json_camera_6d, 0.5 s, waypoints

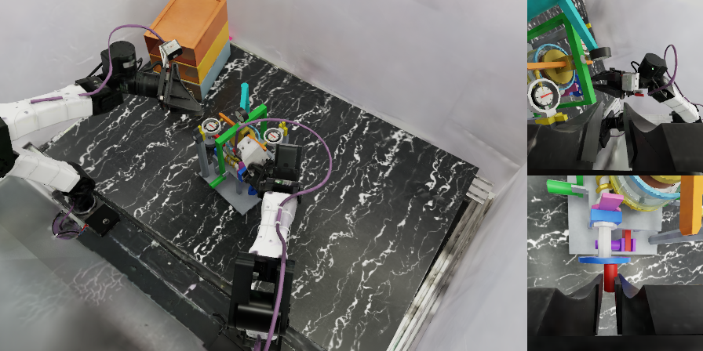R 2 22 1119, -37 -17 91, 70 -70 15, 15. L -156 -163 1048, 99 12 6, 8 -15 -99, 26. Camera 1105, 1 -53 -85
{"right": {"position": [0.002, 0.022, 1.119], "rotation": [-0.612, -0.693, -0.382, 0.697, -0.700, 0.155], "gripper": 0.015}, "left": {"position": [-0.156, -0.163, 1.048], "rotation": [0.114, -0.980, 0.161, 0.080, -0.152, -0.985], "gripper": 0.026}}

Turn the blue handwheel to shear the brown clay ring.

{"right": {"position": [0.016, 0.016, 1.139], "rotation": [-0.618, -0.686, -0.384, 0.695, -0.705, 0.139], "gripper": 0.008}, "left": {"position": [-0.156, -0.163, 1.048], "rotation": [0.114, -0.980, 0.162, 0.079, -0.153, -0.985], "gripper": 0.026}}
